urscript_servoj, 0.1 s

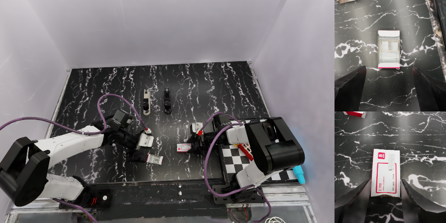R joints 11 91 24 2 -65 -61, 206 -125 22, 1 92 -39, 100 -2 -2, 40. L joints -36 81 40 -24 45 55, 165 60 68, -18 -74 -65, -98 22 1, 66. Camera -129 -37 835, 55 0 -84, -3 -100 -2
servoj([0.1881, 1.5924, 0.4222, 0.0338, -1.1297, -1.0661]) # right
rq_move(145) # right
servoj([-0.6313, 1.4220, 0.7002, -0.4185, 0.7783, 0.9681]) # left
rq_move(73) # left

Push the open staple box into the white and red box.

rq_move(159) # right
servoj([-0.6501, 1.4757, 0.6465, -0.2935, 0.7639, 0.9444]) # left
rq_move(72) # left
